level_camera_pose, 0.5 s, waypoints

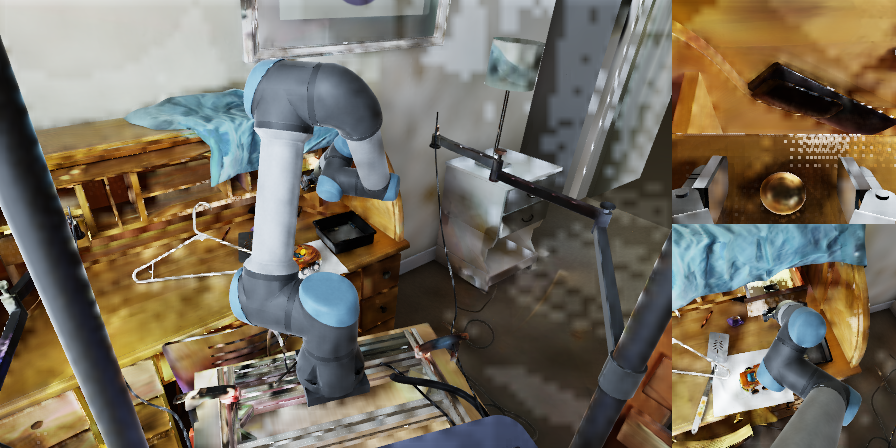R -76 620 1298, -39 71 58, -83 0 -56, 56. Camera 816, 0 51 86, 100 0 0
R481655574461571558417500444056

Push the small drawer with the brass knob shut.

R477655581461571558417500444056
